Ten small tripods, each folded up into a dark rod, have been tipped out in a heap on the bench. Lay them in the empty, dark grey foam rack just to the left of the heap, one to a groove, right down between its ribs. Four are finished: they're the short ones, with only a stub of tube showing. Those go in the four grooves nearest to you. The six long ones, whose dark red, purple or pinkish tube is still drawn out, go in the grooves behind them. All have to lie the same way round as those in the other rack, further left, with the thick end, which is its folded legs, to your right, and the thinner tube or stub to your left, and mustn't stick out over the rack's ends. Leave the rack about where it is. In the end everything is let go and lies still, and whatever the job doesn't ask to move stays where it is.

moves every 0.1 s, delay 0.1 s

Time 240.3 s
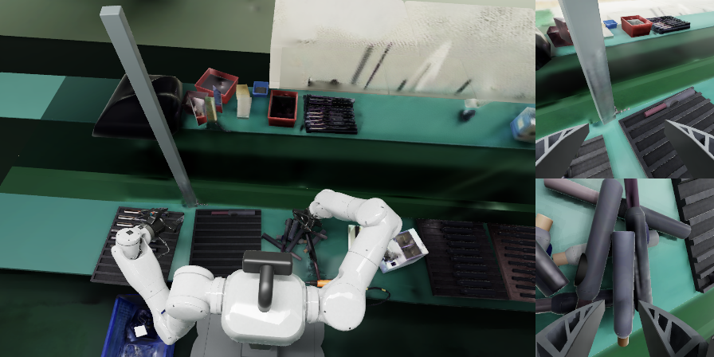C558 R545835395465594503412466534034e592713347 L409797389536557574590498457090e429787281

R497504501
R496504500
R497504500
R497503501
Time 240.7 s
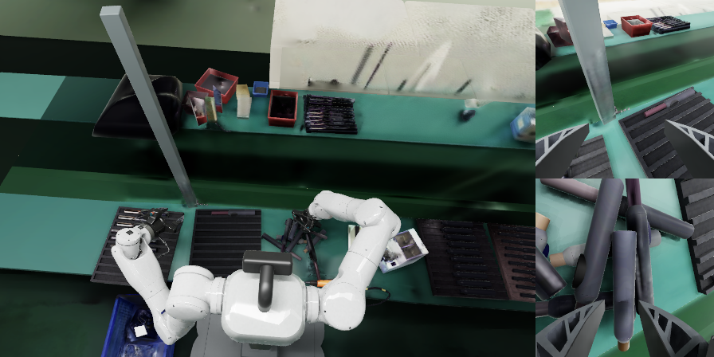C558 R545837395466594504412466534034e592714348 L409797389536557574590498457090e429787281

R497504501
R496504501
R496504501
R496504501
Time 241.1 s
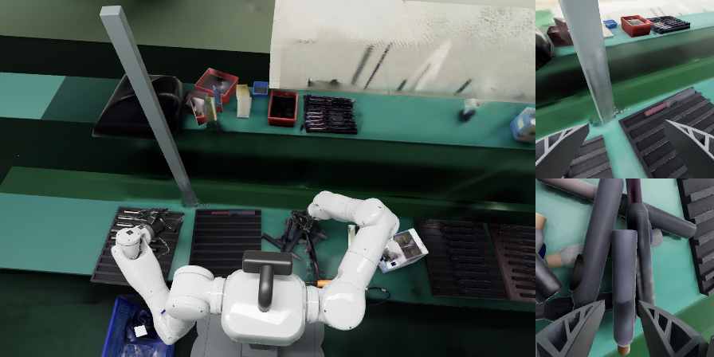C558 R544838395466594504412466534034e591715348 L409797389536557574590498457090e429787281

R497504501
R497504501
R497504501
R496505501
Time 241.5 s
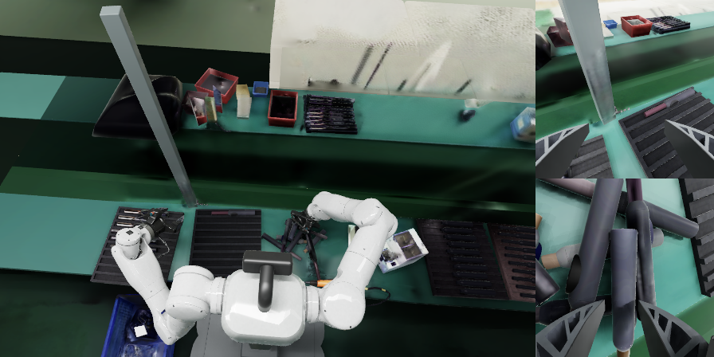C558 R544839395466594504412466534034e591716349 L409797389536557574590498457090e429787281

R496505501
R497504501
R497504501
R497504501
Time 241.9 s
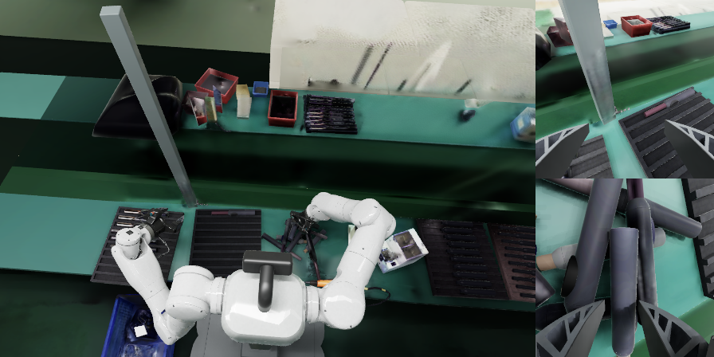C558 R543841395466594504412466534034e590718349 L409797389536557574590498457090e429787281

R496504500
R497504501
R496504501
R497504501
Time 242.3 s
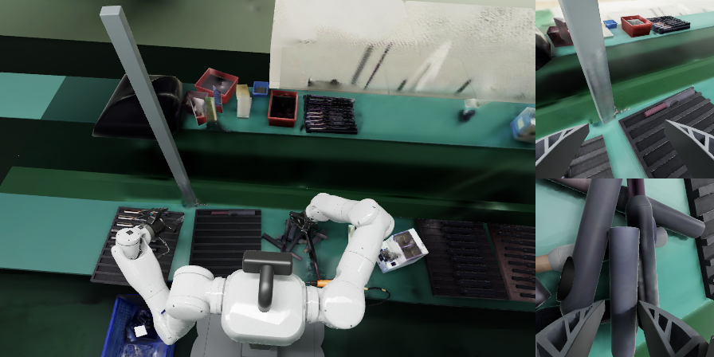C558 R543843395466594504412466534034e589719350 L409797389536557574590498457090e429787281

R496504501
R497504501
R497503500
R497502500
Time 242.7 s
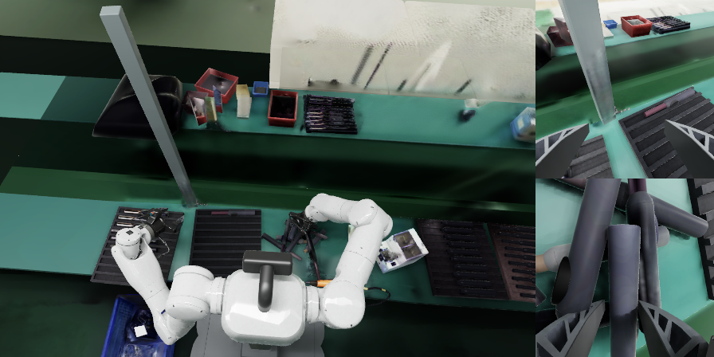C558 R542844396466594504412466534034e588720350 L409797389536557574590498457090e429787281

R497501500
R497501500
R497501500
R497501500
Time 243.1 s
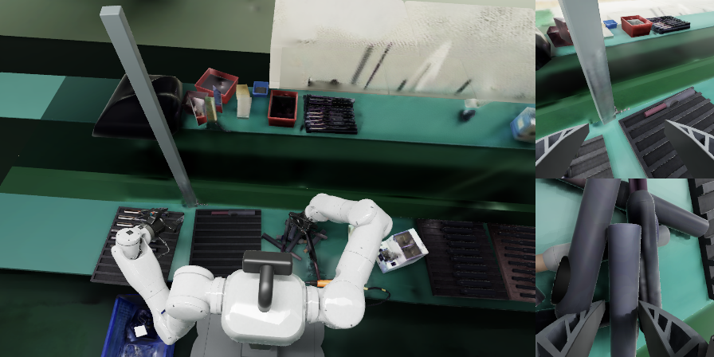C558 R542844396466594504412466534034e588720350 L409797389536557574590498457090e429787281

R498501499
R498501499
R498501499
R497501498500500501466
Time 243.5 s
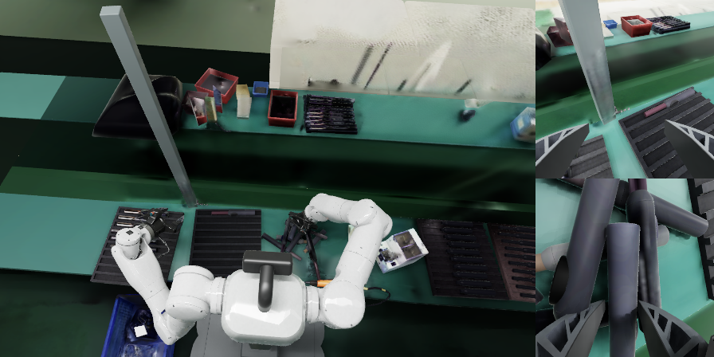C558 R542844396466594504412466534034e588720350 L409797389536557574590498457090e429787281

R497501498500500501466
R499492498500500500474
R499483498500500500474
R489468492502494496474
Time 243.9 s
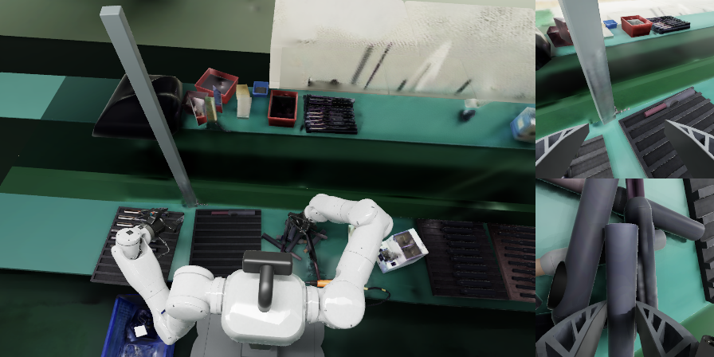C558 R541842395465594504412466534026e588718350 L409797389536557574590498457090e429787281

R479460482503487492490
R481472486502490495490
R492490496501497499490
hold
